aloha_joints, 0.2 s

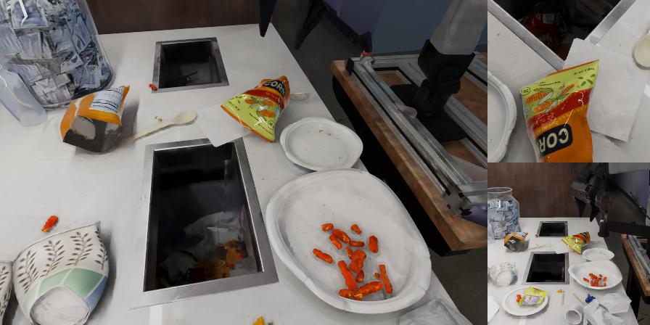R joints -14 92 85 -62 -24 -53, 342 -44 150, 41 32 -85, 69 -73 5, 74. Camera 472 448 355, -8 -67 -74, -99 12 0
[-0.237, 1.614, 1.484, -1.081, -0.425, -0.932, 1.00]

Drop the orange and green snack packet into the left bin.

[-0.238, 1.675, 1.515, -1.177, -0.438, -1.057, 1.00]
